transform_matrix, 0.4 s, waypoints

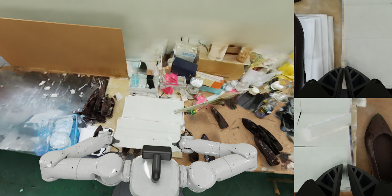R 259 -213 114, 23 0 -97, 0 -100 0, 8. L 255 333 111, 23 0 -97, 0 -100 0, 8. Camera -88 36 1347, 53 3 -84, 8 -100 1
right matrix: 0.973 0.002 0.231 0.259 0.002 -1.000 0.002 -0.213 0.231 -0.001 -0.973 0.114; gripper: 0.008
left matrix: 0.973 -0.005 0.231 0.255 -0.005 -1.000 0.001 0.333 0.231 -0.002 -0.973 0.111; gripper: 0.008

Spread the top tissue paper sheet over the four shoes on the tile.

right matrix: 0.973 0.005 0.230 0.233 0.003 -1.000 0.007 -0.210 0.230 -0.006 -0.973 0.105; gripper: 0.000
left matrix: 0.972 -0.003 0.234 0.230 -0.003 -1.000 -0.001 0.334 0.234 0.000 -0.972 0.103; gripper: 0.000
